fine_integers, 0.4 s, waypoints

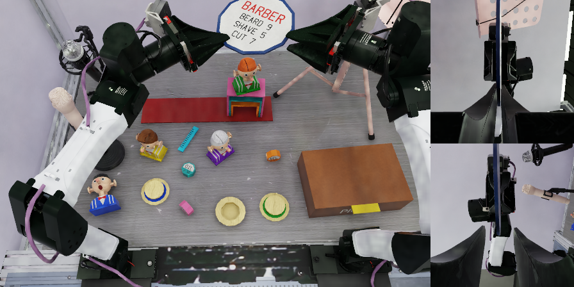R 308 -127 491, 60 80 -4, 8 -12 -99, 31. L 335 11 478, 46 -88 14, -9 11 99, 3. Camera -167 13 957, 49 3 -87, -2 -100 -4
30840,-12662,49078,-15967,4095,-5954,3120,33525,1102,47785,14087,3284,4193,298

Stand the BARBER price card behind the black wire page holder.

32047,-11392,49214,-15837,4101,-5941,3200,33525,1101,47787,14085,3290,4187,0
